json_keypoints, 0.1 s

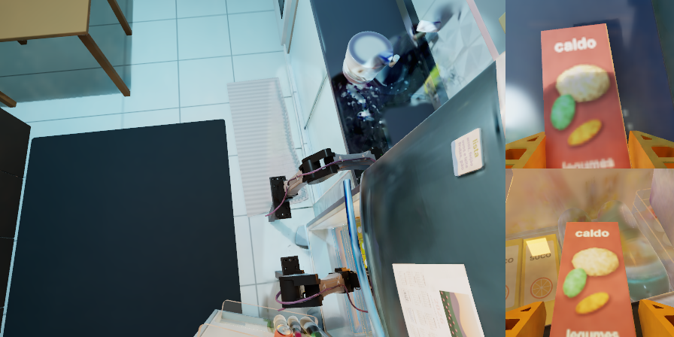R 354 -228 12, 85 -19 -49, -22 -98 0, 59. L 488 214 69, 63 -4 -77, -7 -100 0, 47. Camera -166 -89 1248, 4 31 -95, 99 -11 0
{"right": {"points": [252.1, -204.6, 70.2, 363.0, -189.5, 11.7, 345.6, -266.2, 11.9]}, "left": {"points": [411.8, 219.0, 161.7, 485.6, 180.7, 68.9, 489.9, 247.7, 69.0]}}

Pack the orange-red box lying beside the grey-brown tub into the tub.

{"right": {"points": [252.0, -204.5, 70.1, 362.2, -193.2, 11.7, 346.4, -262.5, 11.8]}, "left": {"points": [411.8, 219.0, 161.8, 486.0, 185.7, 69.0, 489.7, 242.7, 69.1]}}
